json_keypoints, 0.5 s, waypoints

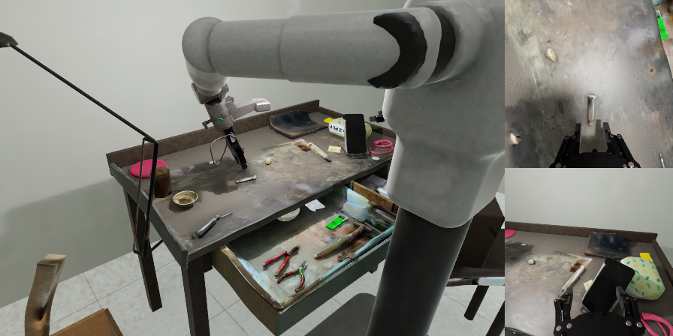R 360 -351 169, 94 21 -28, 22 -98 -1, 70. L 519 104 71, -8 -33 -94, -97 24 0, 34. Camera -220 626 542, 70 -54 -48, -61 -79 0
{"right": {"points": [247.6, -376.8, 203.0, 349.9, -307.1, 169.8, 369.7, -395.0, 168.6]}, "left": {"points": [528.6, 143.0, 184.2, 492.3, 110.1, 71.4, 544.9, 97.0, 71.3]}}

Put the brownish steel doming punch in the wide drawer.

{"left": {"points": [525.8, 128.1, 126.1, 488.1, 96.3, 13.3, 540.7, 81.5, 13.1]}}
